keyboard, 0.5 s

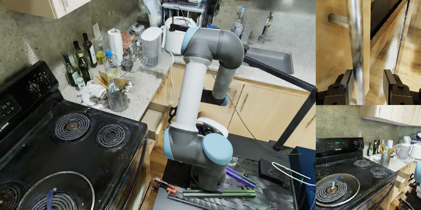R 95 1030 874, -55 77 -33, 83 46 -31, 30. Camera 1109, 0 71 71, 100 0 0

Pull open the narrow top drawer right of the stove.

> d26 s10 x1
